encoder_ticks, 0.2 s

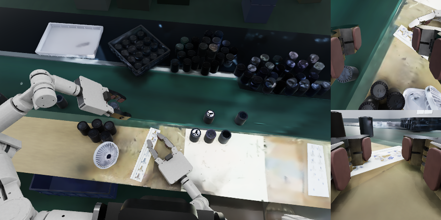R joints 101 -83 -145 -79 -106 14 121, 510 88 23, 77 64 -5, 64 -77 -4, 60. L joints -152 -46 144 -110 -81 76 10, 571 234 262, 24 -52 -82, -92 -38 -3, 95. Camera 19 -8 1278, 48 3 -88, 8 -100 1
3199,1106,395,1155,839,2210,3428,60,316,1530,3688,796,1121,2915,2158,95

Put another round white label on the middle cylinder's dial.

3199,1106,395,1155,839,2210,3428,55,314,1526,3687,801,1117,2917,2161,96
